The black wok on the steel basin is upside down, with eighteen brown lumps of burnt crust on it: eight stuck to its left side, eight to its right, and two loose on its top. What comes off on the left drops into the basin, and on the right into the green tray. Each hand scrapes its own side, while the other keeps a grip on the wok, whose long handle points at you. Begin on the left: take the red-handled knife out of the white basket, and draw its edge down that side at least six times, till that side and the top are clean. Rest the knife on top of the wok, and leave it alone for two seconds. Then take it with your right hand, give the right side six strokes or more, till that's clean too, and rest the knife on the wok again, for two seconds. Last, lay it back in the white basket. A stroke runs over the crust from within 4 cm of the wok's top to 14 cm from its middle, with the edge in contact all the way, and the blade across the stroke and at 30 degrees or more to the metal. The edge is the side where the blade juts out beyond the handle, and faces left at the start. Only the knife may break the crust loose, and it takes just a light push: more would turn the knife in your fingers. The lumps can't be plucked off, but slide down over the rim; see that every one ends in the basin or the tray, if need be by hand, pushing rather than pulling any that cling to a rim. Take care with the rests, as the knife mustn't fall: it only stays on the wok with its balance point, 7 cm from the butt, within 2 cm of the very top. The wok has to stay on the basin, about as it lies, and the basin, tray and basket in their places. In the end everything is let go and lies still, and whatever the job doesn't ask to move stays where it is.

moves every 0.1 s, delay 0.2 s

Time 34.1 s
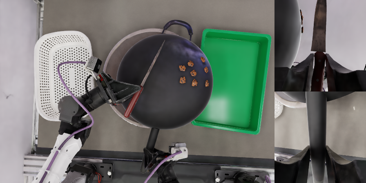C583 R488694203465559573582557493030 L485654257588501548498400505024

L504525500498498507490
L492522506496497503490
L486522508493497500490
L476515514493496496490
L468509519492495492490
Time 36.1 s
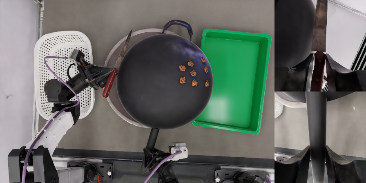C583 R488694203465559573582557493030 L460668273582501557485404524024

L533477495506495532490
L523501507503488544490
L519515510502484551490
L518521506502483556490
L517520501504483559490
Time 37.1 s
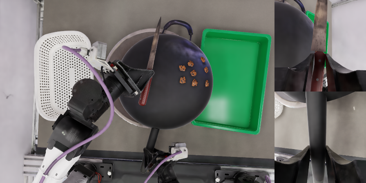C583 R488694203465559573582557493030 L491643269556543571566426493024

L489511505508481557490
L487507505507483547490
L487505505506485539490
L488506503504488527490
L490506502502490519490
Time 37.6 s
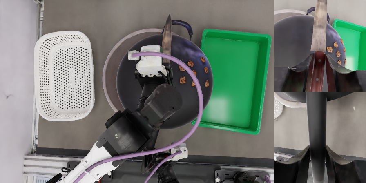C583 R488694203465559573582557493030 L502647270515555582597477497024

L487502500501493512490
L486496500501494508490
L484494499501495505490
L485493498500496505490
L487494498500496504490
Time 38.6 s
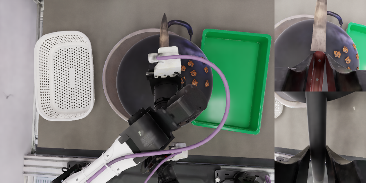C583 R488694203465559573582557493030 L502648271498553585600496505024

hold
hold
L501502501
L501502501
L502502501
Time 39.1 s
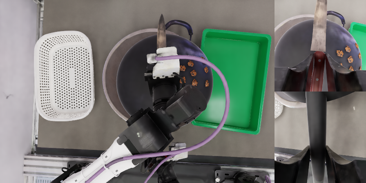C583 R488694203465559573582557493030 L500648271497554584600498505024

L502502501
L502502500
L502502501
L502501501
L501501501
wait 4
L503505506503500495490
L504512511505499491490
L502523509504499493505
L496521505503499494500
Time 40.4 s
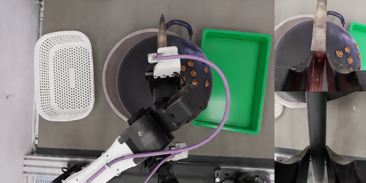C583 R488694203465559573582557493030 L501650271497553585600497505024

L493510501503499495500
L492503498502500495500
L492500497501500497500
L493500497
L493500497
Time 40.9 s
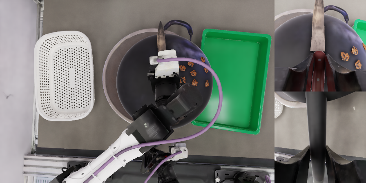C583 R488694203465559573582557493030 L501661273497553585600496506024

L493500497
L493500497
L493500497
L493500497
L494500497
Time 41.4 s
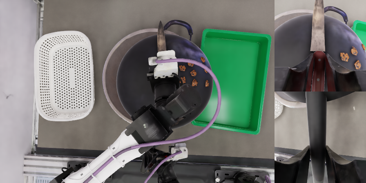C583 R488694203465559573582557493030 L501661273497552585600495506023

L497500498
L499500498
hold
hold
hold
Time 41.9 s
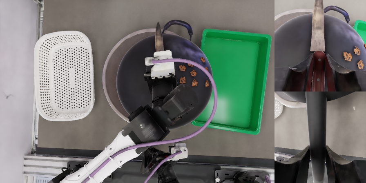C583 R488694203465559573582557493030 L500661272498553585600494506023

hold
hold
R500500500500500500514 L500500499500500500514
R500500500500500500514 L500500499500500500507
R500500500500500500514 L500500499500500500505
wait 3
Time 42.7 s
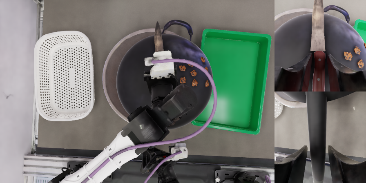C583 R488694203465559573582557493043 L499661272498553585600494506031

hold
R500500500500500500518 L501500500500500500513
R500500500500500500518 L500500500500500500513
R500500500500500500514 L500500500500500500510
L500500500
hold
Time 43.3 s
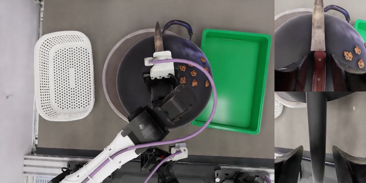C583 R488694203465559573582557493061 L499661272498553585600494506043

hold
hold
R507496494500501499516 L500490497
R514492487500502498516 L500480493
R524485479500503496520 L498465485500502499500
R530476473501504496510 L495451480501503497500
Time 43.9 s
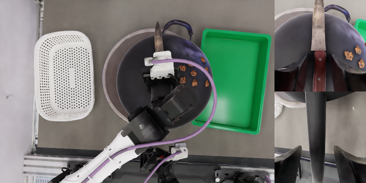C583 R488695202466560573583556493071 L499661272497554584600495507043

R530465474503502496505 L483454464498510493511
R529458477505499495500 L471462451495516489511
R533449497507494492491 L457478440492523486519
R537444516510490488491 L453492436490529486512
R541439535511488487484 L456506439489531485519
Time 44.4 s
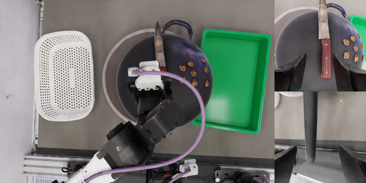C583 R497686192467561572587550497084 L492648260508556583599488499055

R542437545513486485490 L466511441489533484511
R540438548513485484484 L479520438489534483514
R536441546512483484490 L486526435489534482507
R529441553514486484485 L494536431489532482509
R522440559515489484491 L499541429489529482500
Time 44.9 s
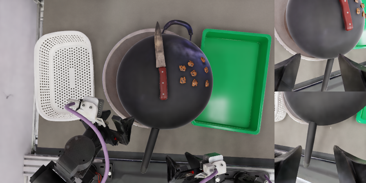C583 R513663207468554578591541509062 L467649236540561568591466477079

R507441570518495485488 L507546430489526482500
R494441578520501486494 L511548432489523482500
R473454581521506486495 L513551435489519483500
R459466582520509486500 L513550437489516483500
R450475578520511488500 L517547445490513483500
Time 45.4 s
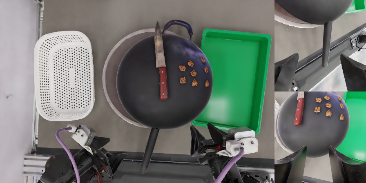C583 R525643233481544588597520511045 L462669210567557547574444462085

R448478576520512491500 L521543451490512484500
R457484564518509497500 L529534471491509488500
R464494554514506502500 L535525492494504492500
R478504536508503503500 L533511511498498495500
R486506525505502504500 L531502520501494495500
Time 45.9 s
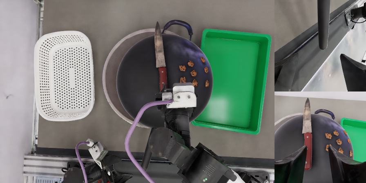C583 R506647260499534594600495503044 L467690189582550527557429458085

R490497515504501505500 L522493521503493495500
R491491509504500506500 L516489518504495494500
R492490506504500505500 L511489511504497495500
R493490506504500505500 L508492508503499496500
R493491506503500505500 L507495505502500498500
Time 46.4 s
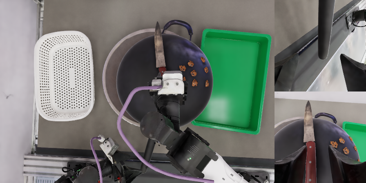C583 R503652267502532595600493500044 L474694191582550528557427462085

R493492505503500505500 L506496504
R494493505503500504500 L505497503
R495493504502500504500 L503497502
R497493503502500503500 L502497501
R498495501 L501498500
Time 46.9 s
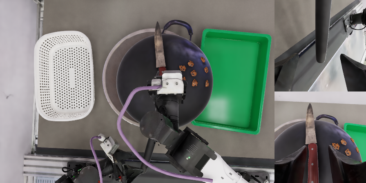C583 R502651268501530595600495500044 L475693193583548530556427461085

hold
hold
hold
hold
R498506502499498500500 L508496504502500497500
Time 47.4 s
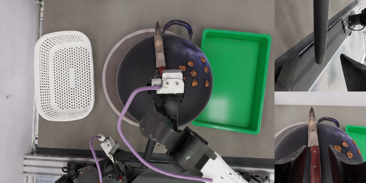C583 R501649269501528596600498500044 L476693193583547530555427461085

R494510504499497501500 L516492510504500494500
R493518507499496500500 L522495512504501494500
R490527508498494499500 L524499513504501495500
R491536507497494497500 L523503511503501497500
R492540506495494496500 L521504510502501497500
R494536503495495495500 L515506507501500499500
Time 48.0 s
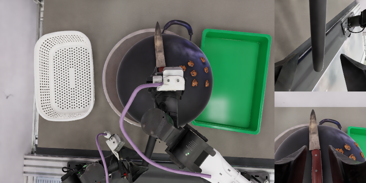C583 R501651271500527596600500500044 L481694196584546529554427459085

R496529501496495496500 L509508504500499500500
R497522499497496497500 L504504501
R498517498497496497500 L502500501
R498514498497497497500 L501499502
R498514497497497497500
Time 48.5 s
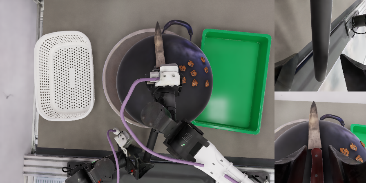C583 R500658273498530595600498503044 L485698197583548527555428459085

R498514497497497497500
R498514497497497497500
R499513497498497497500
R499511498498498498500
R499506499
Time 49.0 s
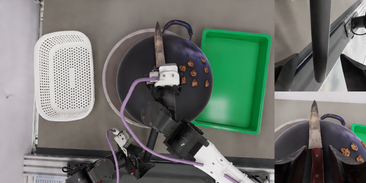C583 R500660273497531595600497504044 L485698197583548528555428459085

hold
hold
R500498500
R500498500
R500498500
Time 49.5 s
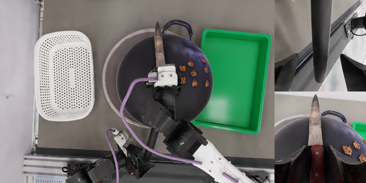C583 R499662272496532595600495506044 L485698197583547529555427460085

R500498500
R500498500
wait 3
R500498500500500500460 L500500500500501500460
R500498500500500500460 L500500500500501500460
R501498500500500500468 L500500500500501500460
R501498500500500500478 L500500499500501500460
R501499500500500500478 L500500499500501500460
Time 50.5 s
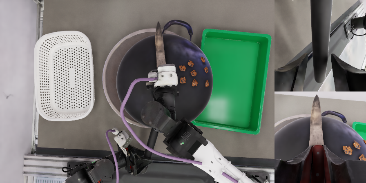C583 R499662272496532595600495506023 L485698197583547529555427460045

R501498500500500500478 L500501499500501501472
L499501500500500501473
L499501499500500501473
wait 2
R500489498
R500480496
R501463491501500499490
R500448488502500498490
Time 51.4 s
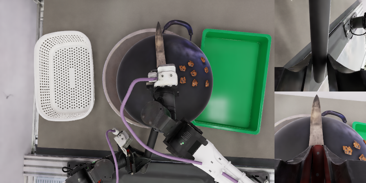C583 R499662272496533594600495506023 L485698197584547528554427459028

R502447485504499491490
R504451480505499484490
R508467477507498471490
R512477477508498462490
R514482478510498456490
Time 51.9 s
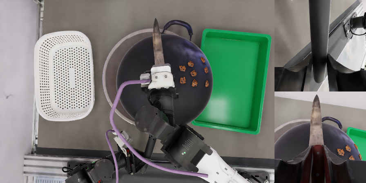C583 R498650269496532595599487509023 L485698197584547528555427459028

R515483479512498453490
R516485479513498451490
R515483479513498451490
R514478480514497453490
R514473480515497454490
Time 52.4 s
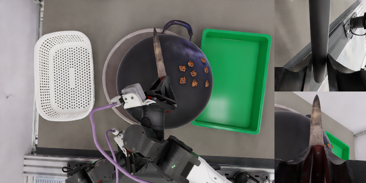C583 R500650262502525597576437514023 L485698197584547528555427459028

R514473480515498456490
R512472480515498458490
R510477482513499465490
R509483483511499472490
R509494487508500482490
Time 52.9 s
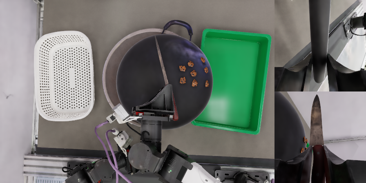C583 R502649256504510599527404509023 L485698197584547528555427459028

R508505489507500490490
R506512492505501496490
R503517493504501500490
R500518495
R498522495
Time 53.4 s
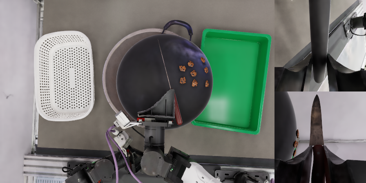C583 R505651254504502600504400502023 L485698197584547528555427459028

R498517495
R499511495
R499506495
R499505495
R499506495
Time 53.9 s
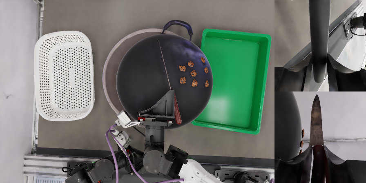C583 R505655254504501600505400500023 L485698197584547528555427459028

R499507495
R499506496
R499505497
R499503499
hold
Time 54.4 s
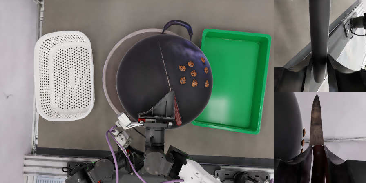C583 R505656252504500600505400500023 L485698197584547528555427459028

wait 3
R501511500498501500490
R501523500497502499490
R507525500497503502490
R513523500497504506490
R525516499497507514490
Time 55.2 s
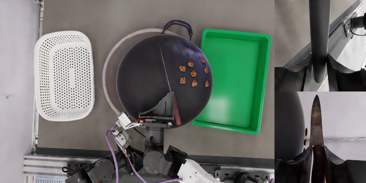C583 R505659252505501600504400501023 L485698197584547528555427459028

R535512499497509519490
R546518498495511522490
R554523499493513524490
R556529500491514527490
R555534499489513529490
